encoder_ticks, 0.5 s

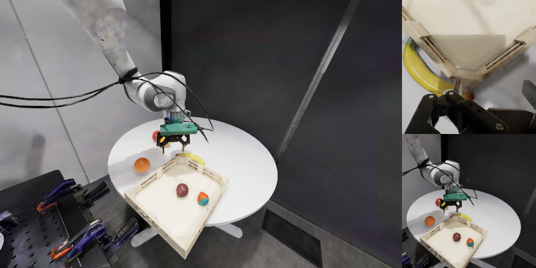R joints 0 24 -6 -127 3 150 -60, 545 -56 94, -2 -1 -100, -80 60 0, 83. Camera 194 -424 476, 74 48 -47, 58 -80 11
2052,2325,1982,608,2087,3755,1363,83

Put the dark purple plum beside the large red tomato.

1892,2269,1968,498,2115,3813,1133,84
